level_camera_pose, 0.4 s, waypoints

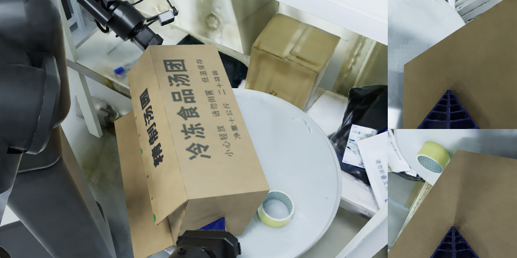R 61 777 331, 42 59 69, -89 41 19, 0. L -48 779 785, 76 48 -44, 14 -78 -61, 0. Camera 958, 0 80 60, 100 0 0
R515694333542559569411541519000 L488695446576548456514422439000

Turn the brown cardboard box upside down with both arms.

R517692336546552573421561506000 L491692444578543454491435424000
